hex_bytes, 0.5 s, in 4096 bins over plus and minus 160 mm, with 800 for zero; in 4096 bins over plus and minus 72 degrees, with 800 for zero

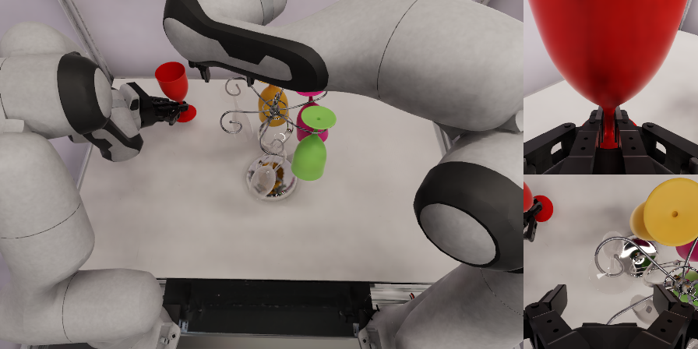R -73 559 554, 3 100 8, 99 -2 -16, 85. L -250 842 724, 70 41 58, 66 -8 -75, 10. Camera 947, 0 87 50, 100 1 0

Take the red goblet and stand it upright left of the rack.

7FA7FB7FF8007FB7FF0026BF7F9898806800813FFD
